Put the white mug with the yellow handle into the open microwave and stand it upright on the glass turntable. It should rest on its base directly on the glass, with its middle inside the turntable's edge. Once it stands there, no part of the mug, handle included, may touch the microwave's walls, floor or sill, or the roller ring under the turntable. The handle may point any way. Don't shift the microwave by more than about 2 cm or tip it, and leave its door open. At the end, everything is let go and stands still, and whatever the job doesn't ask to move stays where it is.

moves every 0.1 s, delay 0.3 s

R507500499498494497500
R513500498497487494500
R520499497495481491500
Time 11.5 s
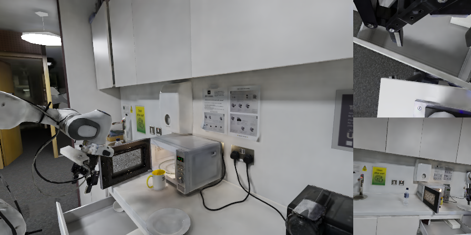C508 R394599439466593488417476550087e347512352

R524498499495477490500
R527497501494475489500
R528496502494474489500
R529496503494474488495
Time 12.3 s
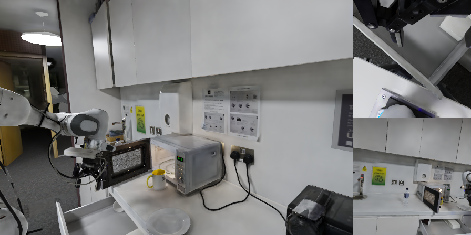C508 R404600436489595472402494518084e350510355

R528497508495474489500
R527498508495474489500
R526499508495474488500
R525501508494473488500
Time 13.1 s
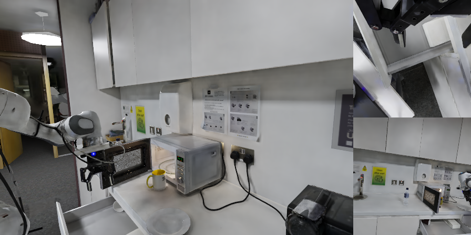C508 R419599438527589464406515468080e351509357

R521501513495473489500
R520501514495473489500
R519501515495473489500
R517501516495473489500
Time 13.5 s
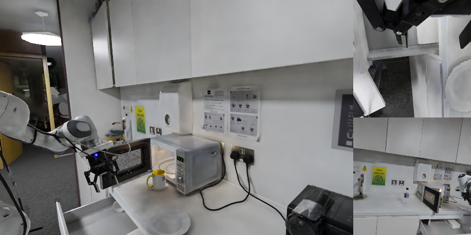C508 R427600442547582468421523442072e351509357

R516500518495473489500
R515500520495473489495
R515500522495474489495
R515502524495474489494
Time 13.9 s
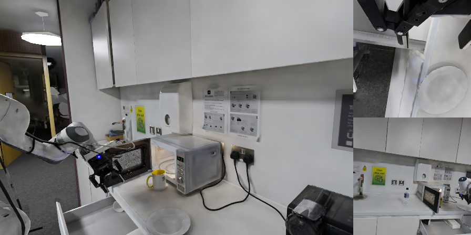C508 R433601446561575476439526425072e351509357

R516503526495474489500
R516505528494474490500
R516506530493475490500
R516507532493475490500
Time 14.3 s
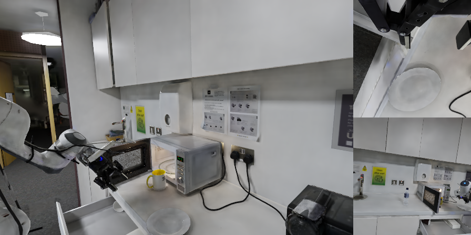C508 R437602453574566490464528411066e351509358

R516508533494476490500
R516510534495476491494
R515510536495477491494
R516510539496477492495
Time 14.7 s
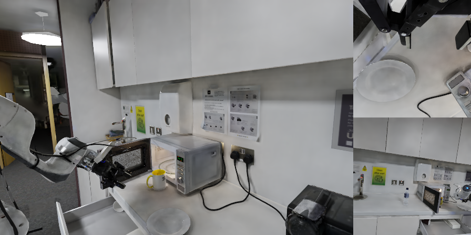C508 R441603462582556507492523403065e352508362

R516509541496477492500
R516511543496477492500
R515512543496477493500
R512510533497484496500
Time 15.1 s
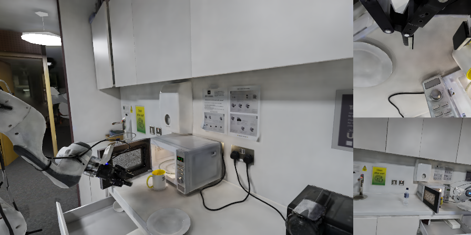C508 R445605473584546527523515404059e356507370

R511510531498486497500
R509508529498488497500
R507506528498488497500
R506506525499489498500
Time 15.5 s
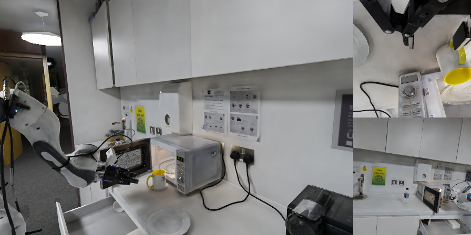C508 R448608481582541540541508409059e360506377

R505504519500492500500
R504504516500494501500
R503503515500495501500
R503502515500494501500
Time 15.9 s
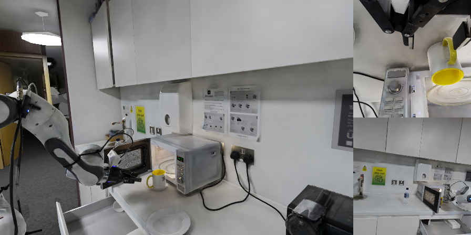C508 R449610488579538549552502415059e364506383

R502503515500494500500
R502503515500494500500
R502503515500495501500
R502502512501496501500
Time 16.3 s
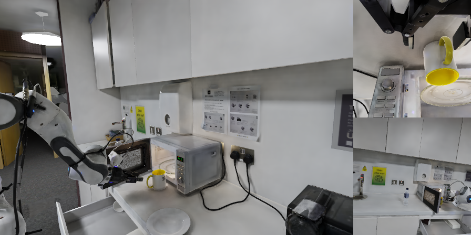C508 R450610491577538552556500417059e366507385

R502501510501497502500
R501500507502498502500
R501500506502499502500
R500499505502499502500
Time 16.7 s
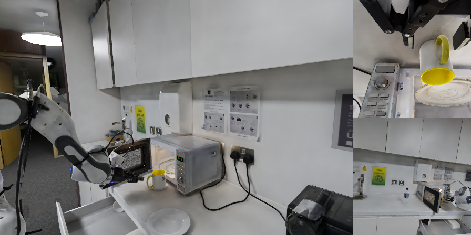C508 R450611493575537554559498419059e367507387

R501499505
R501499504
R501500503
hold
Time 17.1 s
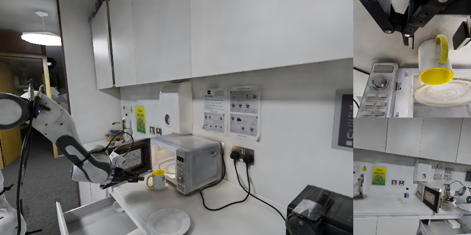C508 R450611494575537555560499420059e367507388

hold
hold
hold
hold
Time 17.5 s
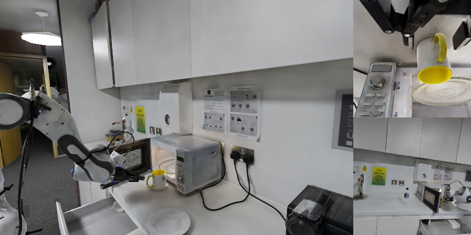C508 R451611495574537556560500420059e368507389

hold
R502504506
R505507514501500498500
R511515525502500497500
R516521534504500495500
R521526535504500494500
R522529531504500494500
R518523523503501495500
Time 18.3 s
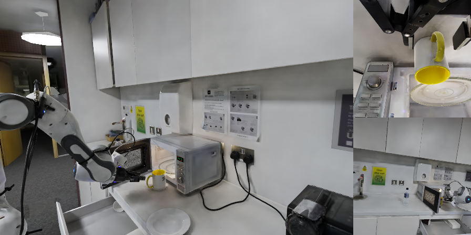C508 R452613499574536557561501420059e371509394

R516518518503501495500
R513513515504501495500
R511509513504500495500
R510508511503500496500
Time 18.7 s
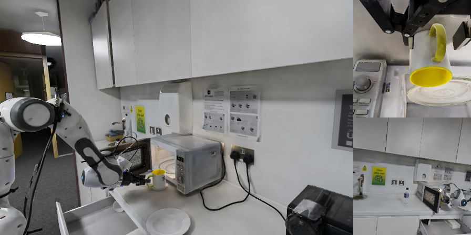C508 R458622506575532557561500420059e377512404

R507505509503500496500
R507504508503501497500
R507503507503501497500
R507503506503501496500
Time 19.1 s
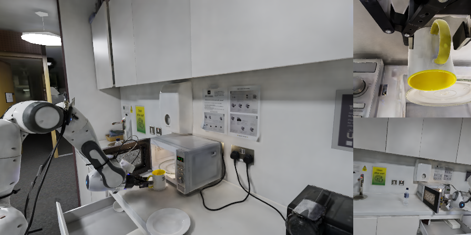C508 R460625509576529558561500421059e379515409

R507503506503501496500
R506503505502501497500
R504501504502501497500
R502499503502500497500
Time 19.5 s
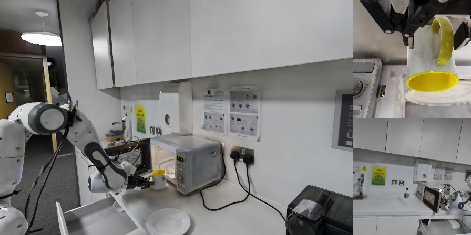C508 R462627510576528558561500421059e381516412

R501497502502500497500
R501496501502501498500
R501496501502501498500
R501496500502501498500
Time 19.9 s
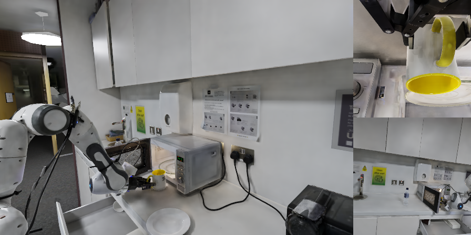C508 R463628511576527559561500421059e382517414

R500497500
hold
hold
R500501497
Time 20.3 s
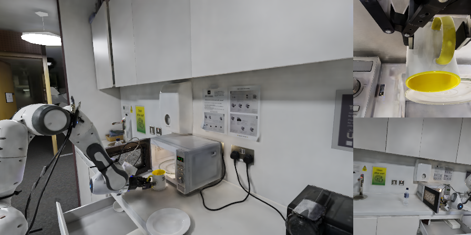C508 R464627512577525559561500421059e382517414

R501501496
R501500496
R500500497
hold
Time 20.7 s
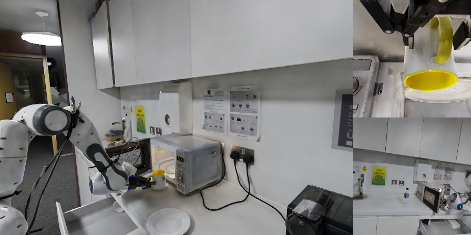C508 R463627512577524559561500421059e382518414

hold
hold
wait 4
R499498500
hold
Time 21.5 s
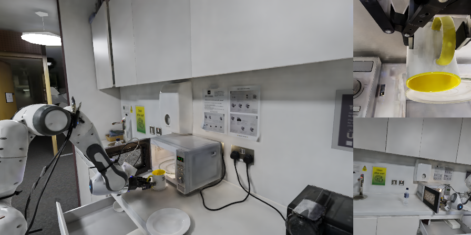C508 R464628512577525558560500420059e382518414

R499498500
R499498500
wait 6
R500500500500500500460
R500500500500500500460
R500500500500500500460
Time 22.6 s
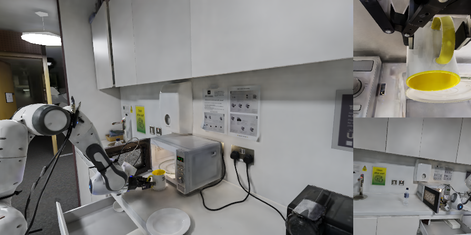C508 R463627511577524558560500420059e382517414

R500500500500500500460
R500500500500500500464
R500500500500500500473
R501500500500500500483
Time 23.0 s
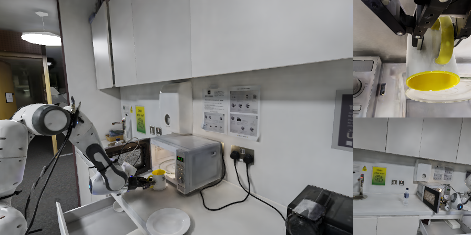C508 R463627511577524558560500420032e382517413

R501500500500500500487
R501500500500500500487
R501500500500500500487
hold
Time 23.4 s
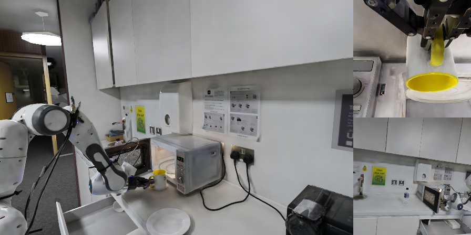C508 R463627511577524558560500420014e382517413

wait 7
R501491500
R500482500
R498466503500498500490
R494452506500497500490
R486447516500492499490
R480447524500488499490
R481461523499488499490
R485474520499490499490
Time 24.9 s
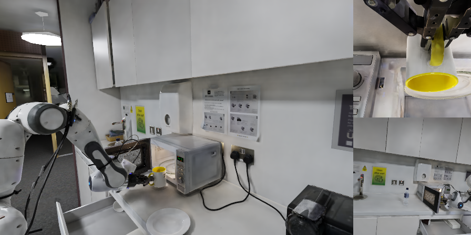C508 R462621512576525560561501421014e380515410

R489484516499492499490
R491489515500493500490
R492490516500494500490
R494490514501495500490
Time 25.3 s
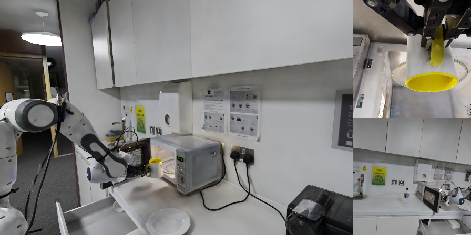C508 R458611517571524566568500427014e377512405

R495490512501496501490
R496491511501497501490
R497491510501497501490
R497491510502497501490
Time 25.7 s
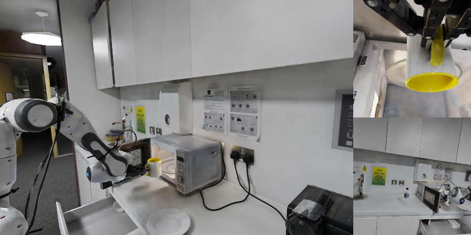C508 R456611518569525568571499429014e376512405

R498491509502497501490
R498492508
R499495505
R500497502
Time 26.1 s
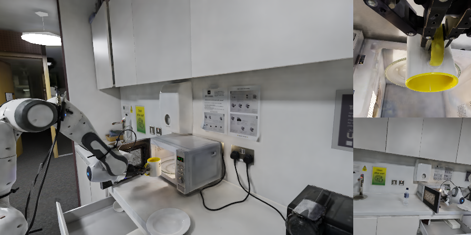C508 R456610519568524569572499430014e376512405

hold
hold
R501501498
R501500498
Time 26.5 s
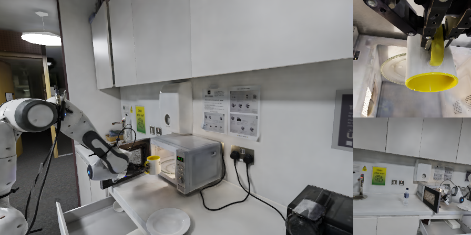C508 R455609521566524571573500431014e376512405

hold
hold
hold
hold
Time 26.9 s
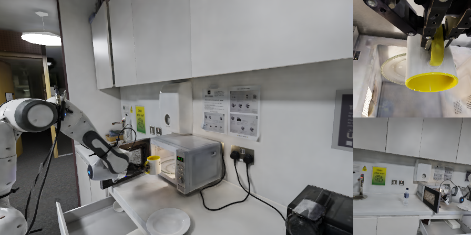C508 R455609521567524571573501431014e376512405

R506500507
R513500514
R523501525
R531503534
R534508537
R536512541
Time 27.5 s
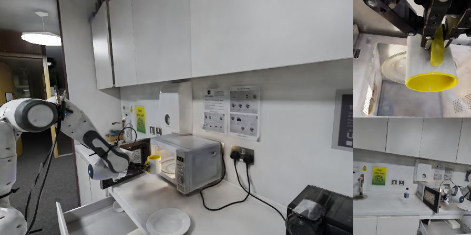C508 R457607522567524571573501431014e377513405

R538514543
R537514544
R539515545
R540516545
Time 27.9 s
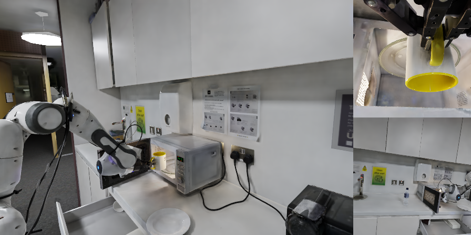C508 R464605530567523571573502431014e381516411

R534516539497500499490
R531517537497499499490
R528518534496499498490
R526517531497500498490
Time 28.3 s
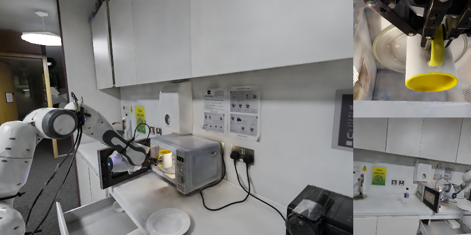C508 R474606540567523571572503431014e387522418

R520516524497500498490e521525518
R517518521497500498490e520524515
R514520518497500499490
R513520516497500499490
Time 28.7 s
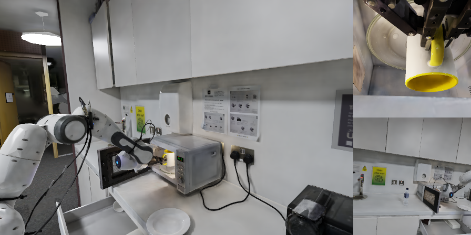C508 R481607547566523571573503431014e392528424

R511520516497500499490
R508519515
R506520513
R504521511
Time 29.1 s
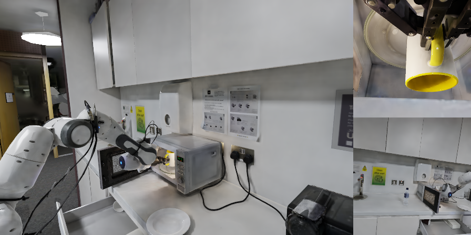C508 R484609550566523571573502431014e396532426

R503522509
R502520508
R502517508
R502514507
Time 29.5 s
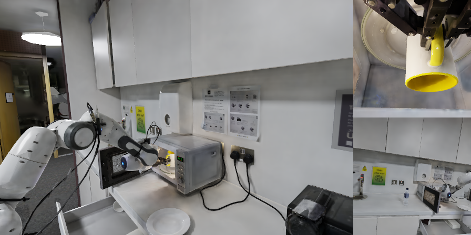C508 R486611552566524571573502432014e397534428

R502513507
R502512507
R502512507
R502512506
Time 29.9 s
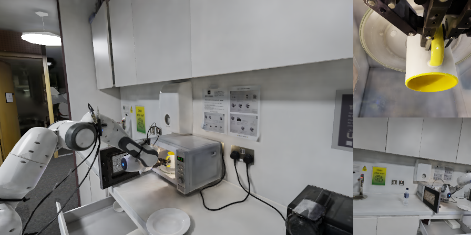C508 R486612552566524571573502432014e398535428

R502509504
R502504503
R501502501
hold
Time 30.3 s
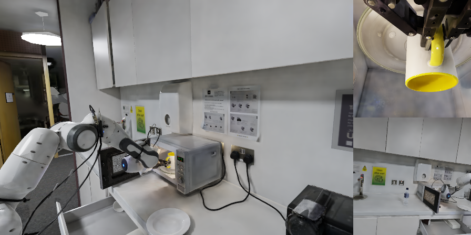C508 R486615553566525571573500432014e399537429

R499502499
R499502498
R499502498
R499502498
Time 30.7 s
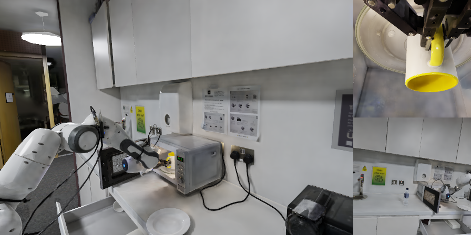C508 R486615554566524571573500432014e399538430

R499502498
R499502498
R499502498
R499502498
R499502498
R499502498
R499502498
R499502498
R499502498
R499502499
R499501498
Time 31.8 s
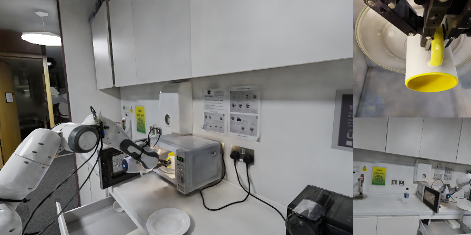C508 R486615554567524571573500431014e399538430

R499501499500500501526
R499501499500500501526
R499501499500500501525
R500497500500500500516
R501494501501500500507
R501494502
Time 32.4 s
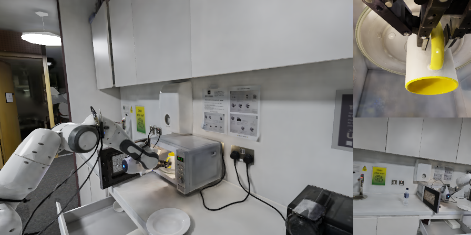C508 R486616554566525571573500431028e399538430

R501494502
R501495502
R501496501
R501498501
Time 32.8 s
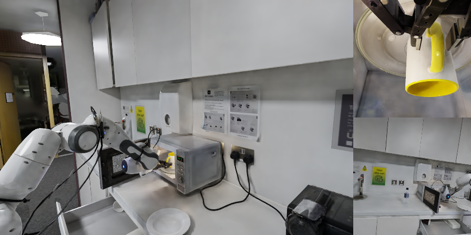C508 R486617553566525570573500431040e399538430

hold
hold
R495500495500500500506
R489499489500500500506
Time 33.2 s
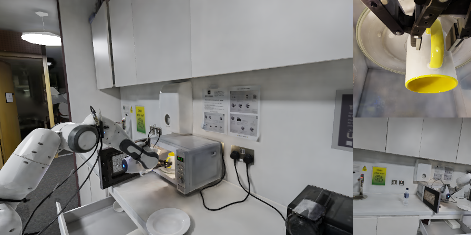C508 R486615554567524571573500431040e399537430

R479497478500500500517
R469495468500500500512
R469494469500500500510
R465492465500500499516
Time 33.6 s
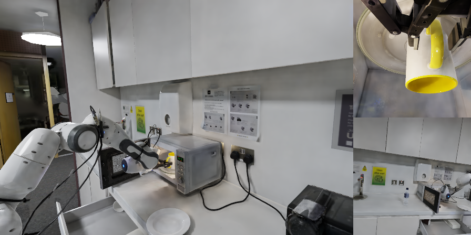C508 R486615553567524570573500431047e398536429

R464491464501500499516
R464493463501499499516
R470494469501499499509
R473494473500499499510
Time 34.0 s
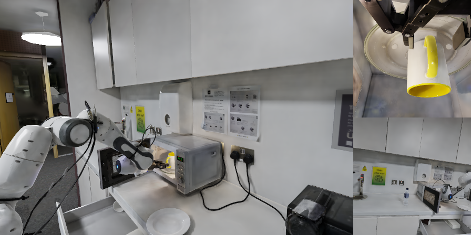C508 R479614546567525570572500431062e394530425

R477494477501499499510
R478494480501499499507
R480495483
R482495486
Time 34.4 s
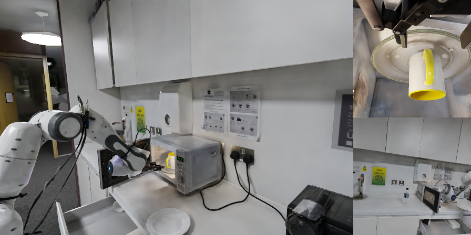C508 R471613537567526570572500431084e389523419

R485496488
R486496490
R487496490
R487496491
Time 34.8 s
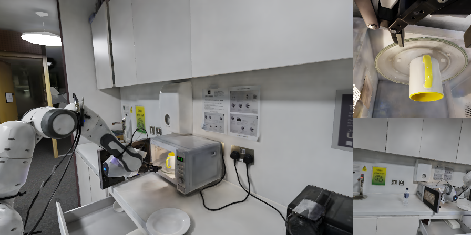C508 R468613533567526570572501431084e386520416

R488496492
R489496494
R491497496
R492497498e500497493
